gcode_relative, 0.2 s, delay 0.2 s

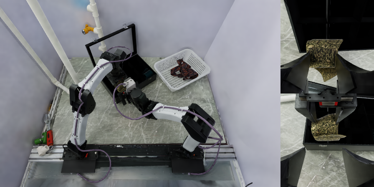R 327 45 159, 78 54 -30, 59 -80 9, 79. L 404 95 146, 24 6 -97, 57 -81 9, 51. Camera -156 -20 969, 50 -2 -86, -1 -100 2

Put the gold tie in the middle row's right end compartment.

T1 G91 G1 X0.0 Y-0.2 Z0.3 A0.0 B0.0 C0.0 S80.1
T2 G91 G1 X0.0 Y0.0 Z0.0 A0.0 B0.0 C0.0 S41.2
